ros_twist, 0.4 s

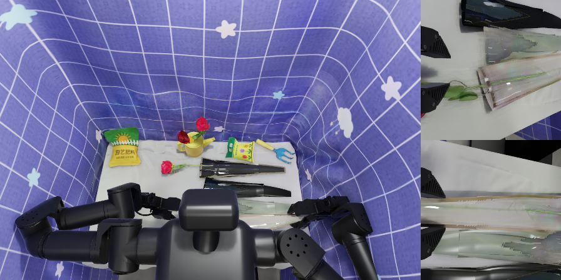R 155 -368 108, -2 32 -95, 100 9 1, 45. L 174 96 81, 1 -55 -84, -98 17 -12, 39. Camera -101 -5 1235, 50 -1 -87, 0 -100 1

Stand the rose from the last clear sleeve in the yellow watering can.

right_twist: {linear: {x: -0.055, y: -0.032, z: -0.102}, angular: {x: 0.22, y: 0.01, z: -0.14}}
right_gripper: {position: 0.000}
left_twist: {linear: {x: -0.077, y: -0.012, z: -0.008}, angular: {x: -0.09, y: 0.25, z: 0.35}}
left_gripper: {position: 0.034}
